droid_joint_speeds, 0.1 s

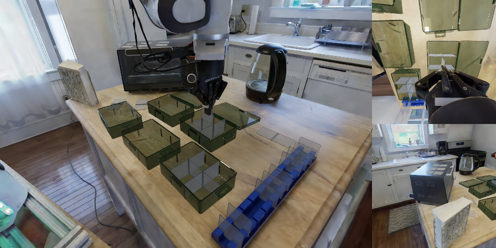R joints -24 19 -11 -117 6 135 72, 483 -340 96, -1 0 -100, 94 -35 -1, 2. Camera 9 -560 384, 71 45 -54, 52 -85 -4

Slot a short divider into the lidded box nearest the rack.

[0.00, 0.01, 0.00, -0.01, 0.00, 0.02, 0.00, 1.00]
